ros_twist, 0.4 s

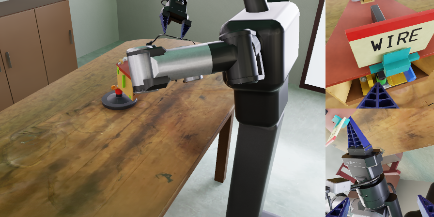R 370 -102 322, -20 71 -68, -68 -59 -42, 76. L 424 55 178, 86 -25 -45, -28 -96 0, 0. Camera -241 1130 788, 40 -76 -51, -88 -47 0

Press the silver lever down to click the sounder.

right_twist: {linear: {x: 0.000, y: 0.000, z: 0.000}, angular: {x: 0.00, y: 0.00, z: 0.00}}
right_gripper: {position: 0.075}
left_twist: {linear: {x: -0.038, y: 0.010, z: 0.020}, angular: {x: -0.02, y: 0.00, z: 0.00}}
left_gripper: {position: 0.020}
